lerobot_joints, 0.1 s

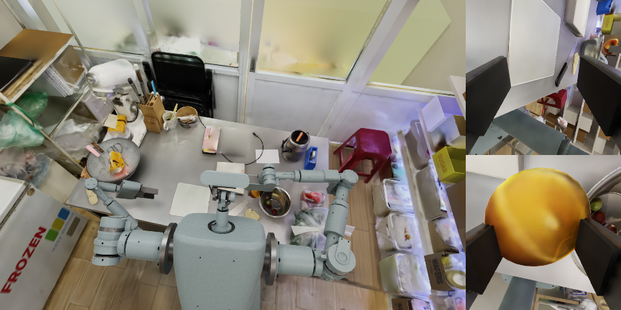R joints -140 -71 2 115 83 -87 -88, 365 -135 163, 1 10 -99, 6 -99 -10, 57. L joints 26 80 41 107 108 143 -18, 319 411 133, 14 -83 -54, 10 -53 84, 59. Camera -134 -43 1371, 51 3 -86, 9 -100 2
{"right_j1.pos": -140.3, "right_j2.pos": -70.5, "right_j3.pos": 1.6, "right_j4.pos": 115.3, "right_j5.pos": 83.1, "right_j6.pos": -86.6, "right_j7.pos": -87.9, "right_grip.pos": 65, "left_j1.pos": 26.0, "left_j2.pos": 79.6, "left_j3.pos": 40.7, "left_j4.pos": 106.7, "left_j5.pos": 107.6, "left_j6.pos": 143.0, "left_j7.pos": -18.3, "left_grip.pos": 68}

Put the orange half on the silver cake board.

{"right_j1.pos": -141.0, "right_j2.pos": -78.1, "right_j3.pos": 1.4, "right_j4.pos": 111.0, "right_j5.pos": 81.0, "right_j6.pos": -83.6, "right_j7.pos": -84.6, "right_grip.pos": 62, "left_j1.pos": 26.0, "left_j2.pos": 79.6, "left_j3.pos": 40.7, "left_j4.pos": 106.7, "left_j5.pos": 107.6, "left_j6.pos": 143.0, "left_j7.pos": -18.3, "left_grip.pos": 68}
